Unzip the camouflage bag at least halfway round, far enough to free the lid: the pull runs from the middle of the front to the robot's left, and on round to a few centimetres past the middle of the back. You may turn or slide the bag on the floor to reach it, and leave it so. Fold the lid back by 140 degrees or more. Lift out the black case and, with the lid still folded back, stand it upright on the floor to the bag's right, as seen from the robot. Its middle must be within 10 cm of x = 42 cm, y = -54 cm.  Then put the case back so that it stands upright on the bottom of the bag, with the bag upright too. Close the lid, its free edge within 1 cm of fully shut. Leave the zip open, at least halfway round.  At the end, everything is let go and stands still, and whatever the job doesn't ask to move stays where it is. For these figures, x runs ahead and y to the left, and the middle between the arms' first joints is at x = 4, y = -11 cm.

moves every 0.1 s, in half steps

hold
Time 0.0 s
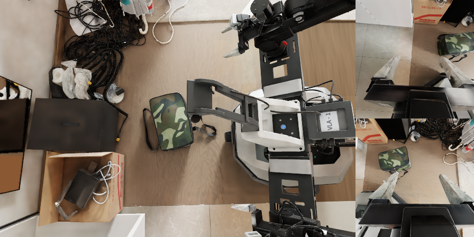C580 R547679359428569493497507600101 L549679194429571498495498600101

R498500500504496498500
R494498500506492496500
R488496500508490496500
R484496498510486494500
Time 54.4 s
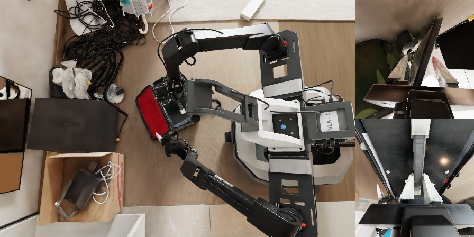C580 R502765328501600501589499545019 L478785285438552559421457455059

R490422480
R479404472494498506490
R469388461488496510490
R500500500500500500490
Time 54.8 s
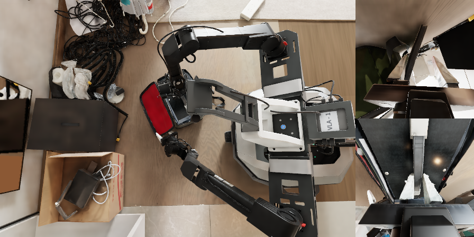C580 R508764334508599507590490543019 L478785285438552559421457455059

R500500500500500500490
R502514502
R504516500
R502512500500500500519 L510500510502500496500
R502512500500500500519 L518500520502502492500
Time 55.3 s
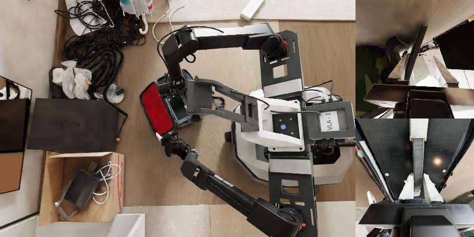C580 R508765336508599509590489542028 L478785286439553559421458455059

R502510498498500500516 L514498520502502494500
R502504478490496504500 L514496522502502496500
R500506480486498508500 L514496518502500496500
R498506480486498508500 L516498518502502494500
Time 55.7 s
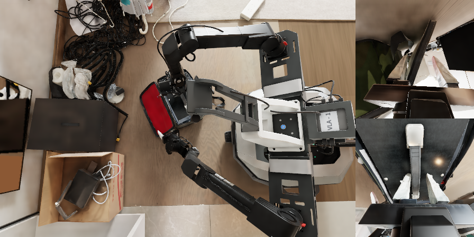C580 R508766337506600507591492541036 L481785289441554560420461455059

R498506480490496506500 L512498514
R498506482490496506500 L508498512
R496506482488498508500 L508498512502500498500
R496506482488498508500 L512498516502500496500
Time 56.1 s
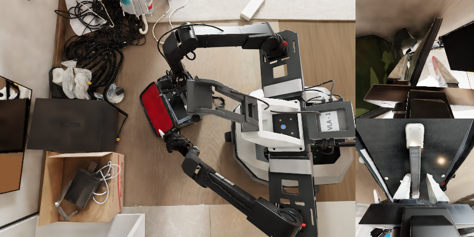C580 R508766337503600503591496542036 L482785291442554561419463455059

R494506484490498508500 L514498516502502494500
R494506484490498506500 L512500514
R494506484492496506500 L506500508
R494504484494496504500 L502498504
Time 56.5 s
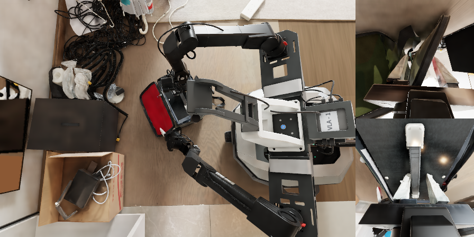C580 R508766337501600500591499542036 L484785292444556561418465455059

R496504484496498504500 L504500504
R494504484 L504500502
R494504482 L504500504
R494504484
R494504484
R494504484
R494504484
R494504484
R494504482
R494504484
R494504484
R494504482496498504463
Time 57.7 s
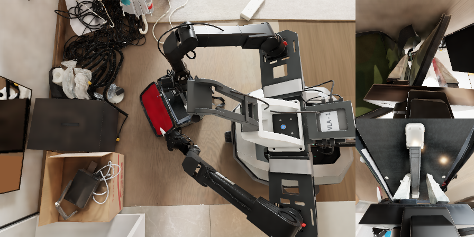C580 R507766337500600500591500542030 L484785293444555561417465455059

R492504480496498504463
R502504480496496500476
R504498478496496498481
R508498480496496498481
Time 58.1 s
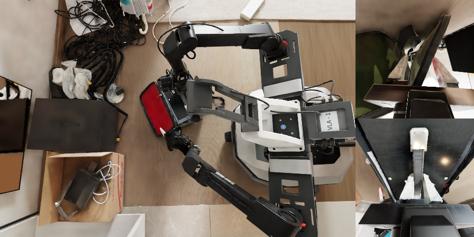C580 R506766337498600500591501542019 L484785292444556561418465455059

R506498480496496498481
R506498480
R506498478494496500490
R506498478494496500490
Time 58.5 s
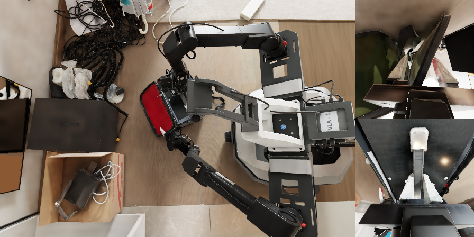C580 R506766338498600501591501542019 L484785292443556561418465455059

R506498480496496500490
R502498480
R500500484
R500500486
R502500488
R502500488
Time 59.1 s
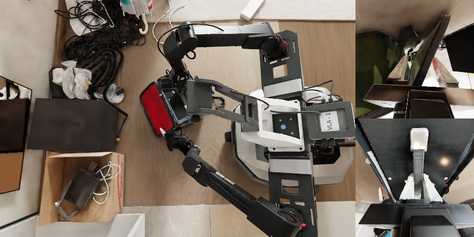C580 R506766338498600501591501542019 L484785292443556561418465455059

R502500488
R502500490
R502500490
R502500490
R502500490
R502500492
R502500492
R502500492
R502500490
R502498490496500498514
R504496492496500498511
R506490490498500498509
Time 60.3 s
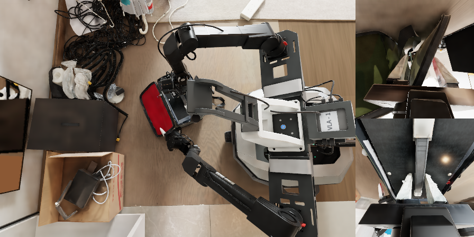C580 R507766333499600496590503543029 L484785292443556561418465455059

R500486512
R498488514506502502500
R500492512506502500500
R496494516506504500500
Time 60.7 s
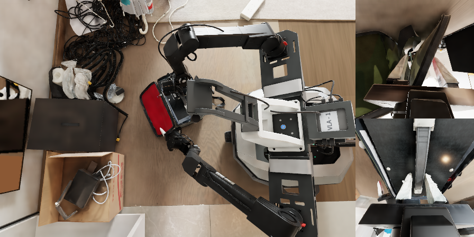C580 R508765331499600496590503544029 L484785292443556561418465455059

R494494520506504500500
R495496524508504502500
R493496524508504502500
R493496524506502500500
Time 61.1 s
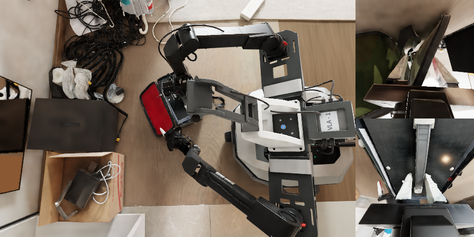C580 R508765331499600496590503543029 L484785292443556561418465455059

R495496524506502500500
R494496520506502500500
R494498514
R496500510
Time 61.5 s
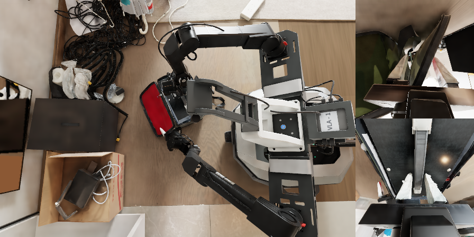C580 R508765332499600498590502543029 L484785292443556561418465455059

R500500506
hold
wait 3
R498504506
R496506510
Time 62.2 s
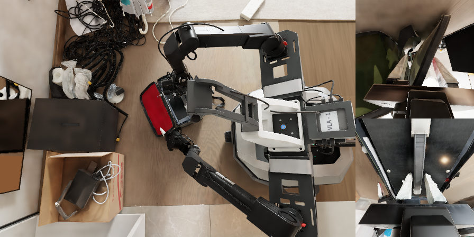C580 R508765334499600499590501543029 L484785292443556561418465455059

R496506512
R496504508500500500470
R498502502498500500470
R500502500498500500481
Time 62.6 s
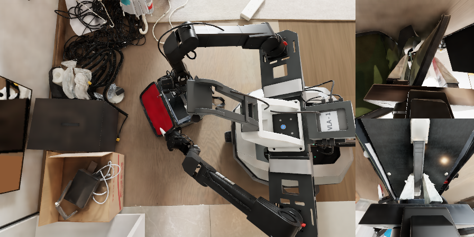C580 R507765335499600499590501543019 L484785292443556561418465455059

R500502500498500500481
R500502500500500500481
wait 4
R498496500
R498490500
R500486500
R500484500
R494480498
R494478498
R494478498
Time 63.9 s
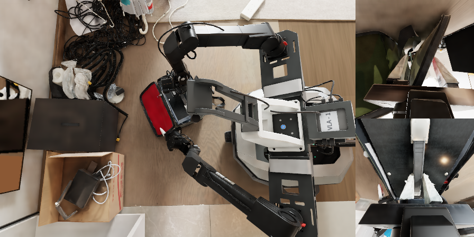C580 R507765335499600499590501543019 L484785292443556561418465455059

R494478498
R494478498
R492478498
R492478498
R492478498
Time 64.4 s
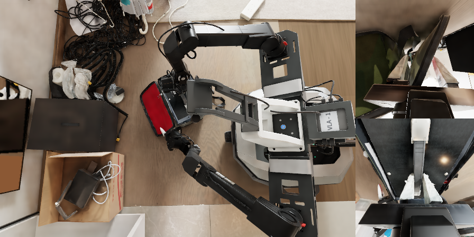C580 R508765336500600499591500543019 L484785293444556561418465455059

R490480498
R486482496 L498500496
R482486492498500506490 L498500496
R482488492496500506490 L498500496
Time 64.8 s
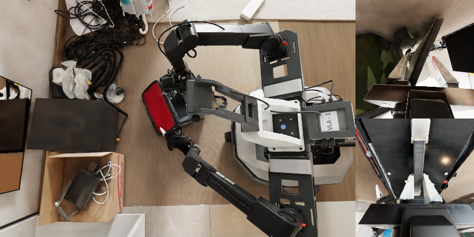C580 R510763337502600500590498543019 L484785293444556561417465455059

R486492492498500506490
R490496494
R494498494
R498500496
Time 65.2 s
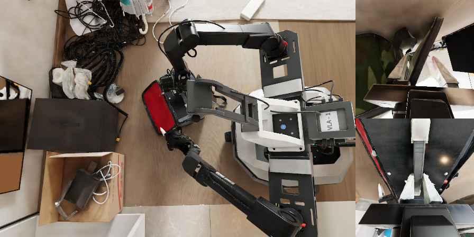C580 R508762336500600500591500542019 L484785293444556561417465455059

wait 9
R502496498 L504500506
R502492498 L510500510502500498500
R504482498 L514502512502500496500
R504470498 L518502516502502496500
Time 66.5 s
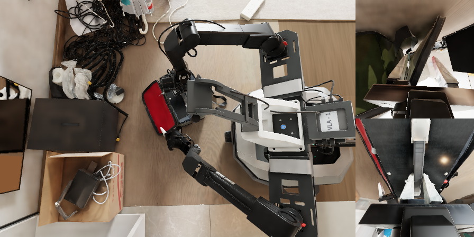C580 R509762336500600500590500543019 L485784293444556561417467455059

R502456498 L514502512
R500446498 L508502506
R498436498 L506502502
R494430498 L506502502
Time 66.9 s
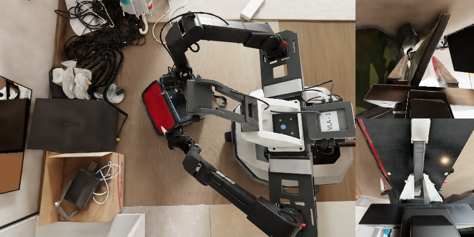C580 R510753335501600500590499543019 L486784295445556562417467455059

R492426498 L504502502
R490426498
R490426500
R490426500
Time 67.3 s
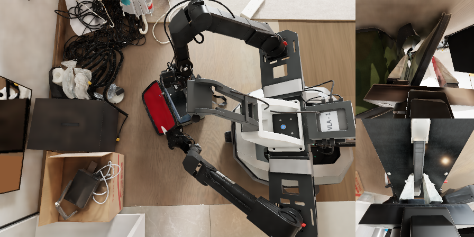C580 R510742335501600500590499543019 L486784295445556562417468455059

R492426498
R492428498
R490428500
R490430500
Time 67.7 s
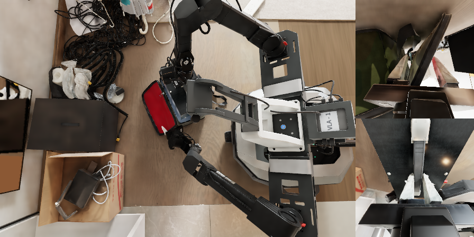C580 R511729336501600500590499543019 L487784295445556562416468455059

R486440510498494504490
R482450516498488504490
R477466530498482504490
R475478545500480504490
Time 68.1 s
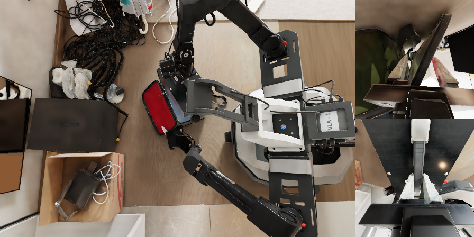C580 R510722338501600498584500554019 L487784295445556562416468455059

R473488557502476504490
R475494565504476504490
R475496569504476504490
R475496567504476502490
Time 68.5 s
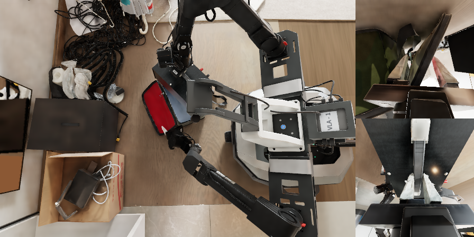C580 R508721347501600498570500571019 L487784295445556562416468455059

R475496567502476502490
R473494567502476504490
R473494569504478504490
R473494571506478504490
